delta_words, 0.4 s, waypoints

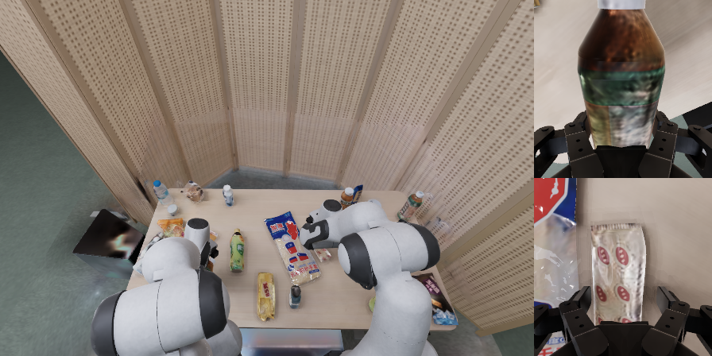R 252 1134 550, 0 100 0, 90 0 44, 73. L -299 1059 350, -20 94 -28, 82 0 -58, 59. Camera 1157, 0 76 65, 100 0 0

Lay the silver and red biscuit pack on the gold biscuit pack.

R left 10 down 2 near 3 tipaway 0 open 1 L right 0 close 24
